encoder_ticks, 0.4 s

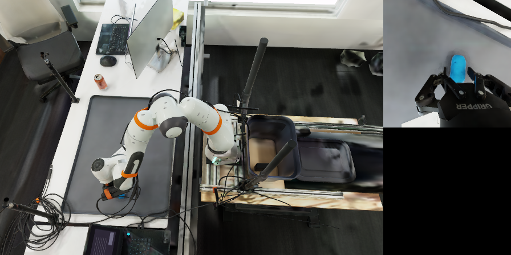R joints 9 37 16 -110 -3 145 90, -552 -284 14, 8 -15 -99, -91 -41 -1, 67. Camera -118 -581 1463, -3 46 -89, 100 6 0
2148,2469,2233,797,2019,3700,3076,67

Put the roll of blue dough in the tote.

2155,2466,2225,792,2021,3712,3074,7
